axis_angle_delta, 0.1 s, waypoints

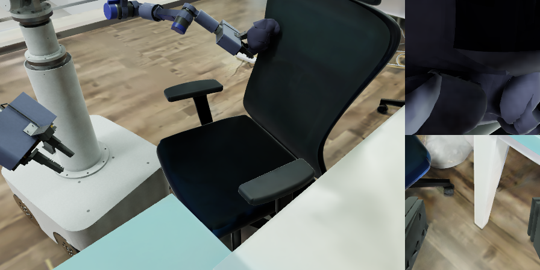R 374 -299 875, 63 34 -70, 48 -88 1, 41. L 359 529 806, 67 47 -58, 57 -82 -1, 32. Camera 906 -510 1353, -46 62 -64, 80 60 0

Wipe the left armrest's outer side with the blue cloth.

right position: 0.0 0.0 0.0; rotation: 0.04 0.29 0.96 0.4; gripper: 4.1
left position: 0.7 0.3 0.1; rotation: -0.34 -0.24 0.91 0.9; gripper: 0.0
